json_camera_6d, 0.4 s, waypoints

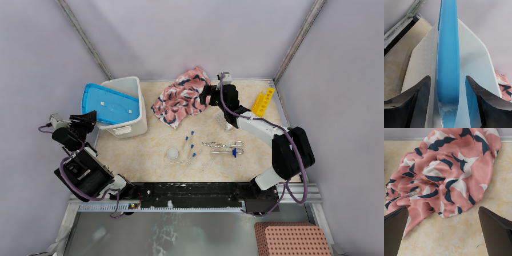R 87 -170 829, -36 -63 69, 92 -12 37, 89. L -496 -63 795, -19 -84 51, 66 -49 -57, 44. Camera 859, -3 -48 -87
{"right": {"position": [0.087, -0.170, 0.829], "rotation": [0.151, -0.769, -0.621, 0.921, -0.118, 0.370], "gripper": 0.089}, "left": {"position": [-0.496, -0.063, 0.795], "rotation": [-0.728, -0.227, -0.647, 0.659, -0.494, -0.568], "gripper": 0.044}}

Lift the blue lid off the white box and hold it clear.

{"right": {"position": [0.087, -0.170, 0.829], "rotation": [0.151, -0.768, -0.622, 0.921, -0.119, 0.371], "gripper": 0.052}, "left": {"position": [-0.497, -0.063, 0.795], "rotation": [-0.728, -0.226, -0.647, 0.658, -0.494, -0.568], "gripper": 0.000}}
